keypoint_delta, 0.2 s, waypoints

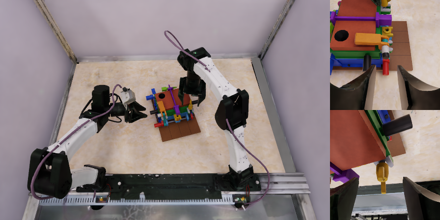R 94 799 493, 0 100 -5, 99 -1 -13, 66. L -116 766 428, 94 25 23, 25 -6 -97, 32. Camera 945, -3 87 49, 100 3 0

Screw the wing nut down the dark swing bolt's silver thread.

R500499500494500500503500501 L500500500501499495499500504
